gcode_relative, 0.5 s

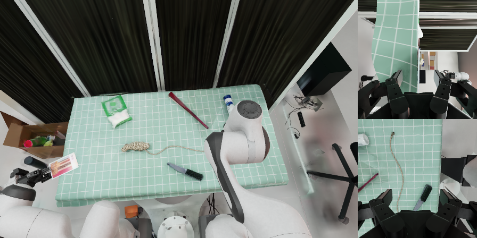R 325 -245 304, -1 -1 -100, -100 -4 1, 85. L 317 639 1, 43 -90 1, 0 1 100, 58. Camera 51 -33 1179, 42 -2 -91, -4 -100 0

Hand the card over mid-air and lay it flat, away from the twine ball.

T2 G91 G1 X0.0 Y-0.3 Z0.3 A0.0 B0.0 C0.0 S58.0
